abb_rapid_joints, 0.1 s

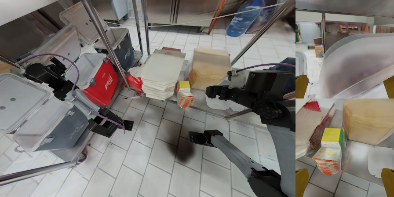R joints 14 50 73 -64 4 3, 229 -281 316, 75 13 -65, 17 -99 0, 92. L joints 65 58 64 5 4 -2, 157 644 471, 47 86 18, 87 -48 2, 93. Camera -84 9 716, 45 17 -88, 18 -98 -10
T_ROB_R: MoveAbsJ [14.2,50.1,72.9,-63.6,3.5,3.2], vmax, fine, tool0;
T_ROB_R: g_MoveTo 91.8;
T_ROB_L: MoveAbsJ [65.5,57.6,63.5,4.6,4.1,-2.0], vmax, fine, tool0;
T_ROB_L: g_MoveTo 93.0;

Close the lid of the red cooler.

T_ROB_R: g_MoveTo 92.3;
T_ROB_L: MoveAbsJ [61.7,50.3,63.0,-9.9,-6.0,-0.1], vmax, fine, tool0;
T_ROB_L: g_MoveTo 92.9;
